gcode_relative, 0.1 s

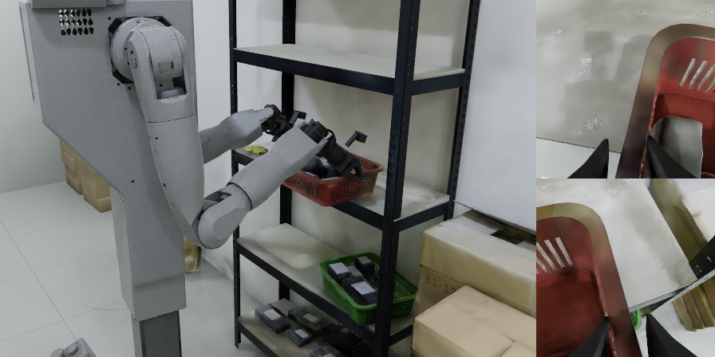R 619 -175 532, 71 -16 -68, -22 -98 0, 27. L 603 151 533, 69 22 -69, 30 -95 -1, 27. Base. Camera -373 -1420 1096, 45 83 -34, 88 -48 0

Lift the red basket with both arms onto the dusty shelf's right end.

T1 G91 G1 X13.1 Y-2.7 Z-0.9 A-0.1 B0.2 C0.3 S0.0
T2 G91 G1 X11.5 Y-2.7 Z-1.4 A-0.1 B0.2 C0.3 S0.0
